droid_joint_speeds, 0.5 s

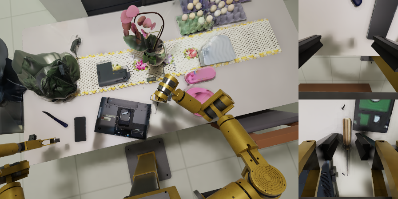R joints -36 77 52 -75 31 112 71, 475 -200 26, 13 -6 -99, -42 -91 0, 34. L joints 33 49 -64 -115 -78 135 -70, 350 484 133, 2 -2 -100, 2 -100 2, 91. Camera 300 -98 1052, 18 -4 -98, -22 -98 0

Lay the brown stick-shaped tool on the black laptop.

[-0.01, 0.00, 0.00, 0.01, -0.01, -0.02, 0.00, 0.61, 0.00, 0.00, 0.00, 0.00, 0.00, 0.00, 0.00, 0.00]
